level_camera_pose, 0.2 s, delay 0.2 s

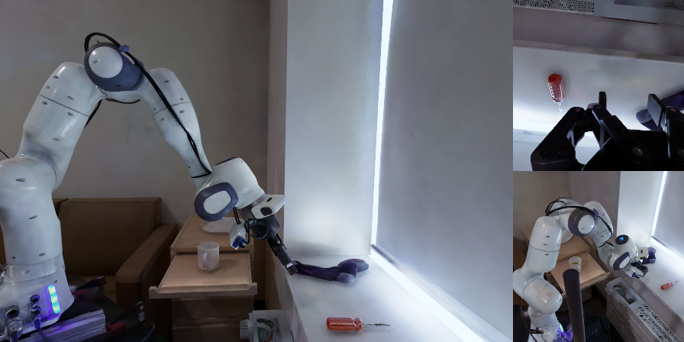R 93 357 749, 51 86 1, -11 6 99, 56. Camera 527, 0 12 99, 100 0 0
R523589437551586501489506599056

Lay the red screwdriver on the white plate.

R534590426556583499496504600056
